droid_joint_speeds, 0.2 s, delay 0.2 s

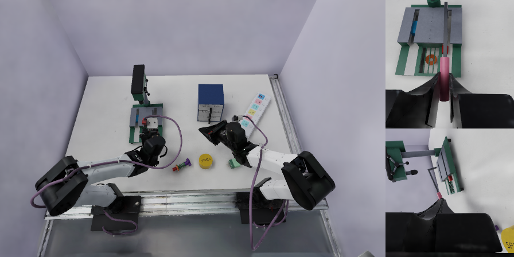R joints 33 73 22 29 -2 84, 288 -70 145, 77 53 -36, -24 -29 -93, 0. L joints -50 73 24 14 -48 -24, 280 156 105, 93 7 -37, 6 -100 -4, 15. Camera -184 -2 954, 51 -2 -86, -3 -100 1

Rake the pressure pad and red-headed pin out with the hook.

[0.00, 0.00, 0.00, 0.00, 0.00, 0.00, 1.00, 0.14, 0.12, 0.09, -0.04, 0.15, -0.01, 1.00]
